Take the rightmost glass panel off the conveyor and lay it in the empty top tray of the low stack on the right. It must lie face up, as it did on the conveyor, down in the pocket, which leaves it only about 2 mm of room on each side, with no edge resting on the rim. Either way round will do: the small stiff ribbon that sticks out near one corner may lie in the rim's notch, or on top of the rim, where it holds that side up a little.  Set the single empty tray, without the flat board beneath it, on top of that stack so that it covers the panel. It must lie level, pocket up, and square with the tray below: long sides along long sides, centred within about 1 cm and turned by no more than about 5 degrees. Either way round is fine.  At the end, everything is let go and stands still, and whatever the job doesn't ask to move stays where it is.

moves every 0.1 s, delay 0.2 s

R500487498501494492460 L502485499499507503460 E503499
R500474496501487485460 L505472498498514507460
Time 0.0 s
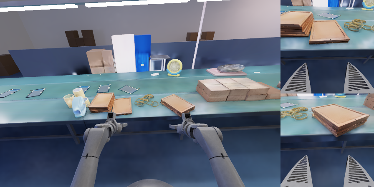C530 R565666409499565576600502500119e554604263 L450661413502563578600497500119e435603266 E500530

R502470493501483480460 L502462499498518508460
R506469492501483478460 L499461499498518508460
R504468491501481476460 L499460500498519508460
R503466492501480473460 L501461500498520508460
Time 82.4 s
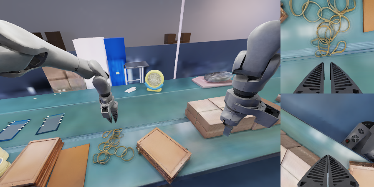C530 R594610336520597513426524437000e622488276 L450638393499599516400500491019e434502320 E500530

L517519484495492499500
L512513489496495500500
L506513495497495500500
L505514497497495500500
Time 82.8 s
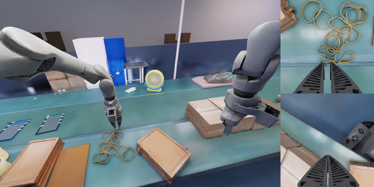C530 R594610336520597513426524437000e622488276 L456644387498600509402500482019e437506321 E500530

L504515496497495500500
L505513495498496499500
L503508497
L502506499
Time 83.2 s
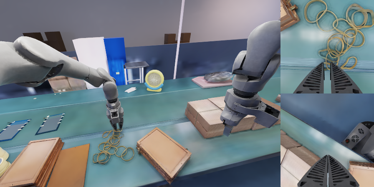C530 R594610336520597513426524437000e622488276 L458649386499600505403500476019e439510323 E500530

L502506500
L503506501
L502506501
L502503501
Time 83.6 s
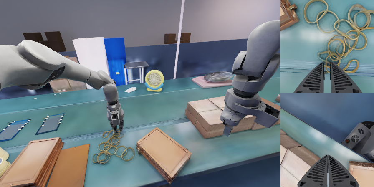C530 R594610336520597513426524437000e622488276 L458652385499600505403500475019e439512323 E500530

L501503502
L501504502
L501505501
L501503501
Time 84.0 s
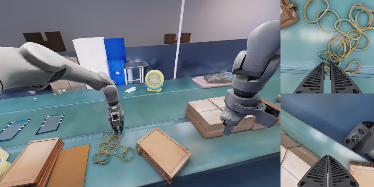C530 R594610336520597513426524437000e622488276 L458653385499600505403500475019e440513323 E500530

L501501502
L501500502
hold
hold
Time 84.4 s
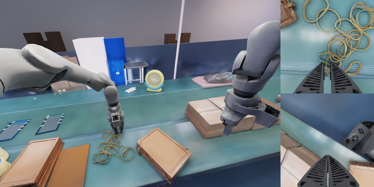C530 R594610336520597513426524437000e622488276 L458654385499600505403500475019e440514323 E500530

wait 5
L500501500499500500495
L501502500499500500495
L501502497499500500493
L501500497500500500494
L501500498500500500495
L499499500500500500495
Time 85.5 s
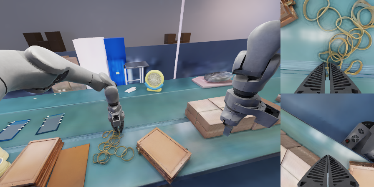C530 R594610336520597513426524437000e622488276 L459655385499600505403500475007e441514324 E500530

hold
hold
hold
hold
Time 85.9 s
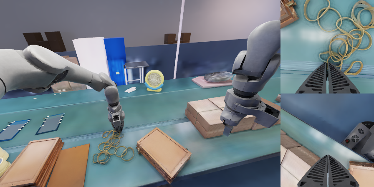C530 R594610336520597513426524437000e622488276 L458654386499600505403500475002e441514323 E500530

L500498499500500500506
L500496499
L501493500500498500500
L502491500500496500500
L507494499500491500500
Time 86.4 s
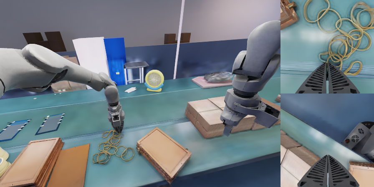C530 R594610336520597513426524437000e622488276 L458653385499600505403500475002e440513323 E500530

L511497498500487500500
L511499497500486500500
L509499498500487501500
L508499498501489501500
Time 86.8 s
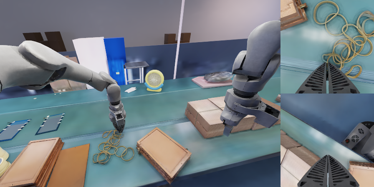C530 R594610336520597513426524437000e622488276 L462652384498600504408500460002e440511323 E500530

L507499499501493500500
L505499498500494500500
L504499499500494500500
L505499498500494500500
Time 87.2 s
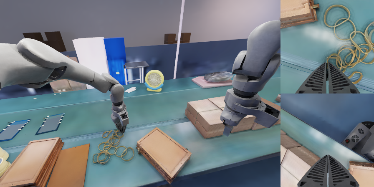C530 R594610336520597513426524437000e622488276 L464652383497600504414500449002e440510323 E500530

L506499498500493500500
L506499498500493500500
L504499499500496500500
L502499500
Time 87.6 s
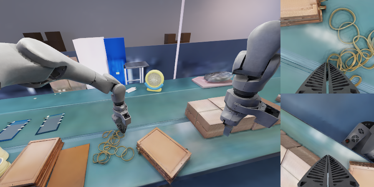C530 R594610336520597513426524437000e622488276 L466652382497600504419500441002e440510323 E500530

hold
hold
L501502500
L501504500
L500505500
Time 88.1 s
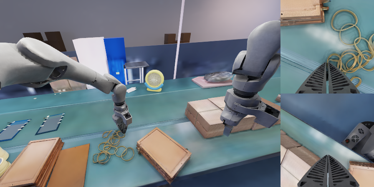C530 R594610336520597513426524437000e622488276 L466652382497600504420500441002e440510323 E500530

L501505501
L501504501
L501502501
L500501501500500500514
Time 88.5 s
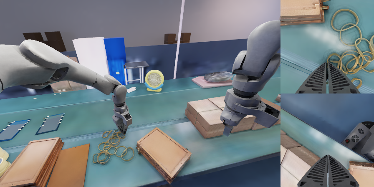C530 R594610336520597513426524437000e622488276 L466654382497600504420500440002e441511323 E500530

L500501501500500500513
L501501500500500500508
hold
hold
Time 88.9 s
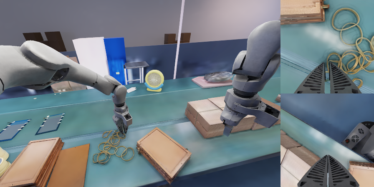C530 R594610336520597513426524437000e622488276 L466654382497600504420500440013e441511323 E500530

hold
L500496500
L500492500
L495479504502500501500
L489468508504499503500
L480470515504498504500
L477479518504498503500
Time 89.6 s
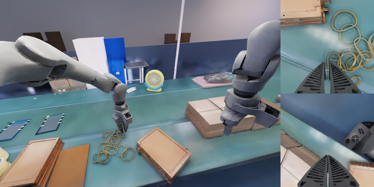C530 R594610336520597513426524437000e622488276 L465647383496600506420500440013e440507322 E500530

L478486517503498503500
L485490512502499502500
L487493510502500501500
L486496508502500501500
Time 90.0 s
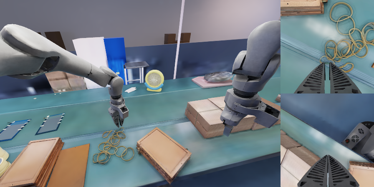C530 R594610336520597513426524437000e622488276 L459641389492599510421500438013e438503321 E500530

L488496509
L490497508502499501500
L491498506
L493498505
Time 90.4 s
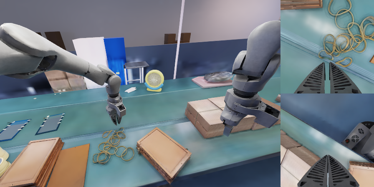C530 R594610336520597513426524437000e622488276 L455640392491599512421500438013e437502321 E500530

L494498505
L494498505501500501500
L494499504
L493499504
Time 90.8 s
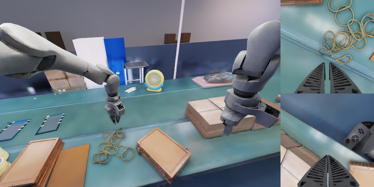C530 R594610336520597513426524437000e622488276 L453639393491599513422500438013e436503321 E500530

L495499503
L497500501
L497500500
L497500500
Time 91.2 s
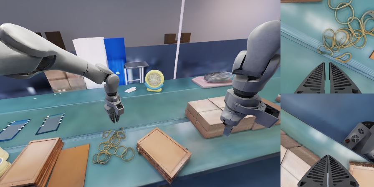C530 R594610336520597513426524437000e622488276 L452639395490599513422501438013e437503321 E500530

L498500500
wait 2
L510505500
L521509500499499500500
L527514499
L525517499499498499500
L517512498
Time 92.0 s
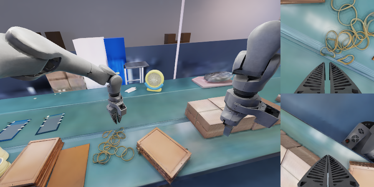C530 R594610336520597513426524437000e622488276 L457642395490599513422500437013e440505322 E500530

L510513498
L508515499499499499500
L509515499
L509512498499499499500
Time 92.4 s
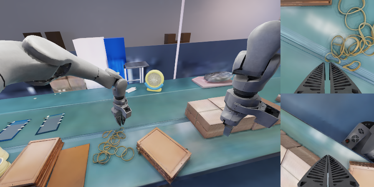C530 R594610336520597513426524437000e622488276 L462647395490599512423500436013e444510323 E500530

L508510498
L505509499
L504507499
L504506500
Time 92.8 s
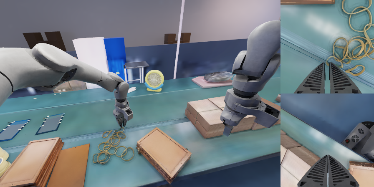C530 R594610336520597513426524437000e622488276 L463651394490599511423499436013e446514324 E500530

L504504500
L504504500
L503504500
L503505500
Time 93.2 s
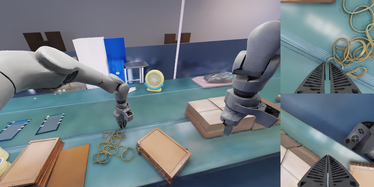C530 R594610336520597513426524437000e622488276 L463653394490599510424499436013e447515324 E500530

L503503500
L503501501
L503500501
L503500500
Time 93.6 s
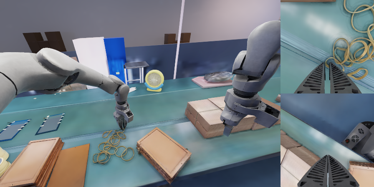C530 R594610336520597513426524437000e622488276 L463654394490599510424499435013e447516324 E500530

L503500500
L503500500
L502500500
hold
hold
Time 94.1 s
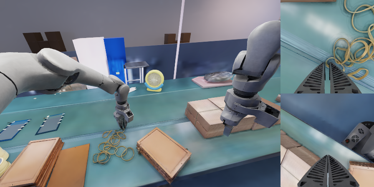C530 R594610336520597513426524437000e622488276 L464655394491599510424499436013e447516324 E500530

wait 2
L500496501
L500493501
L502494498
L503498495
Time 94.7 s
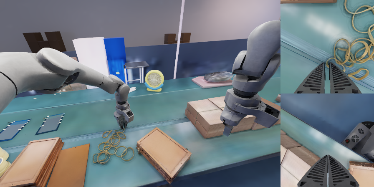C530 R594610336520597513426524437000e622488276 L464653394491599511423500436013e447515324 E500530

L503499495
L501501498
L500504499
L500505499
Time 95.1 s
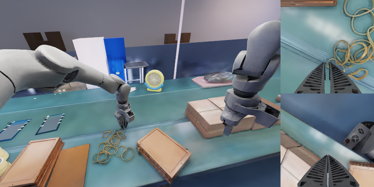C530 R594610336520597513426524437000e622488276 L465653393491599511423500436013e447514324 E500530

L500505499
L500505499
L500503499
hold
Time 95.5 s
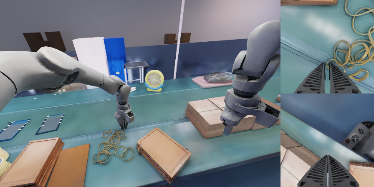C530 R594610336520597513426524437000e622488276 L465655393491599511423500436013e447515324 E500530

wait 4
L500500500500500499496
hold
hold
hold
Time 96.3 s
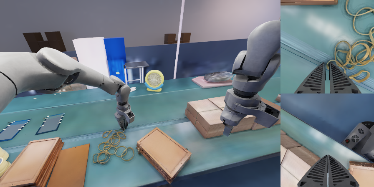C530 R594610336520597513426524437000e622488276 L465655393491599511423500436009e447516324 E500530

hold
hold
L501500499500500500495
L501500499500500500495
hold
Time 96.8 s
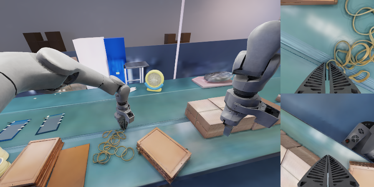C530 R594610336520597513426524437000e622488276 L465655393491599511423500436004e447516324 E500530

hold
hold
hold
L500497500505500501500
L500495500510500502500
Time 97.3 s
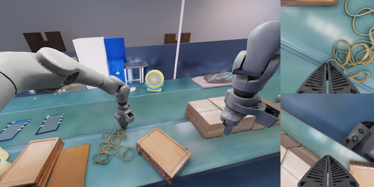C530 R594610336520597513426524437000e622488276 L465655393491599511423500436002e446514324 E500530

L499491500513503503500
L500490500514506502500
L503491497510512501500
L504494495507516501500
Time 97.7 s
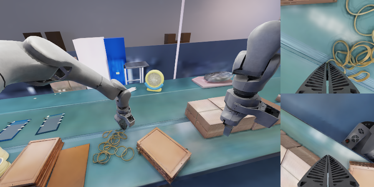C530 R594610336520597513426524437000e622488276 L466654392490596527421509439002e443508323 E500530

L504496494504518500500
L504497493501519500500
L504498492499520500500
L504498491500520500500
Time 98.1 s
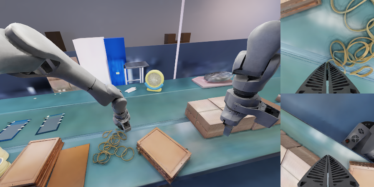C530 R594610336520597513426524437000e622488276 L467652390497594535409511461002e439502321 E500530

L502499491500520500500
L502499491499519500500
L501498491499519500500
L500498493500519500500
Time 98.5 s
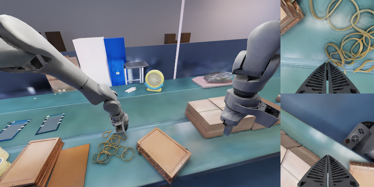C530 R594610336520597513426524437000e622488276 L468653386507594533401511488002e436500319 E500530

L498498493500519500500e486499496
L498499493500519500500e484500496
L496500492500517500500
L496501492500515500500
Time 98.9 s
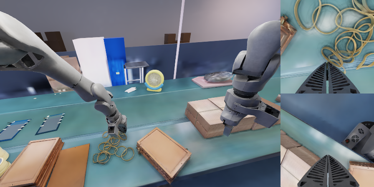C530 R594610336520597513426524437000e622488276 L468652383516594530402512516002e433498318 E500530

L497499496500511500500
L497499497500510501500e489503498
L497499497500511501500e487504497
L495502496500508500500
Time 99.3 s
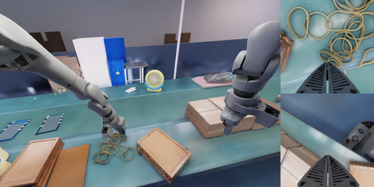C530 R594610336520597513426524437000e622488276 L468651381522594527407511535002e431498318 E500530

L495502496500508500500
L496501496500509500500
L497500498500506501500
L497500500e495502499
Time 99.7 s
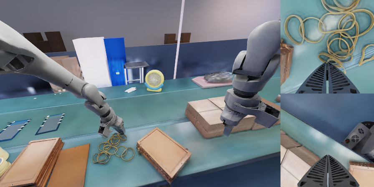C530 R594610336520597513426524437000e622488276 L467652379526594524412512546002e428499317 E500530

L498500501e494503499
L496501501
L496501500
L497501501
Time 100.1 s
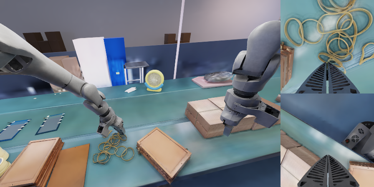C530 R594610336520597513426524437000e622488276 L467652379526594523413512547002e427500317 E500530

L497501501
hold
hold
hold
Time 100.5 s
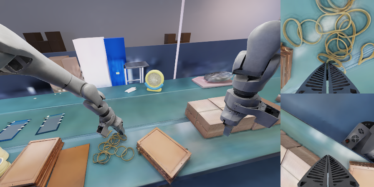C530 R594610336520597513426524437000e622488276 L466652379525594524413511548002e427500317 E500530

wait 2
L499499501
L499499503
L499499503
L500500502
L501502501e494506499
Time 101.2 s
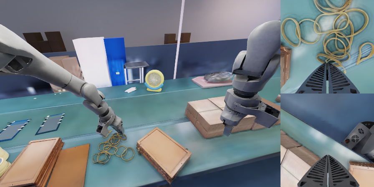C530 R594610336520597513426524437000e622488276 L465652380525594524413511547002e426500317 E500530

L501504500e493507500
L497506498
L499504498
L500501499500500500512
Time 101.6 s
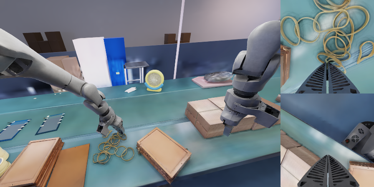C530 R594610336520597513426524437000e622488276 L465653380525594524413511548002e425501317 E500530

L500500500500500500512
L501500500500500500508
hold
hold
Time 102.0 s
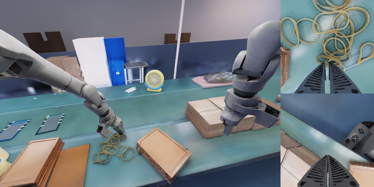C530 R594610336520597513426524437000e622488276 L465653380525594523413511548012e425502317 E500530

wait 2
L499495499
L498490498
L491483498498496502500
L486477499497492504500
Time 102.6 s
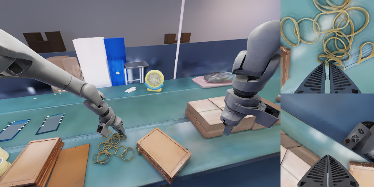C530 R594610336520597513426524437000e622488276 L465652380525594524413511548012e425500316 E500530

L479477506496490505500e500486495
L476480512496490506500e504492498
L481489510498494504500
L485493509498495503500
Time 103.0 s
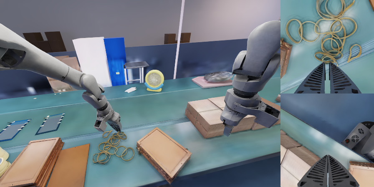C530 R594610336520597513426524437000e622488276 L457644382515597521407507535012e425496315 E500530

L483495511497494503500
L483495512498494504500
L489497507498495503500
L492499506498496502500
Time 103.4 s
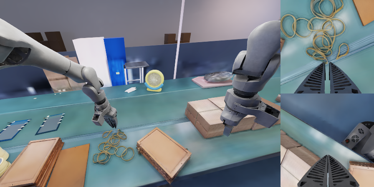C530 R594610336520597513426524437000e622488276 L450641387509598520404503528012e428496316 E500530

L492500505499497501500
L493500504499498501500
L494499503499498501500
L496500503499498501500
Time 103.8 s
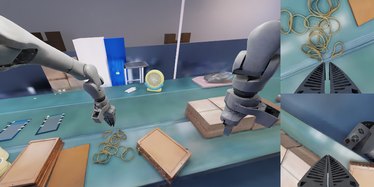C530 R594610336520597513426524437000e622488276 L447641389506598519403501524012e431497317 E500530

L497500502499498501500
L496500502
L497500502499498500500
L498500501
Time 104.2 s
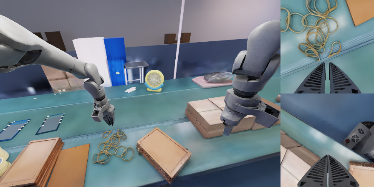C530 R594610336520597513426524437000e622488276 L445640391504598518402500522012e432498318 E500530

L500500500
hold
hold
L502500499
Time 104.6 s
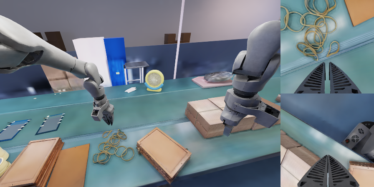C530 R594610336520597513426524437000e622488276 L444640391503598517402500520012e433499319 E500530

L502500499
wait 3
L495505491499499501500
L489510483498499501500
L485515482497499501500
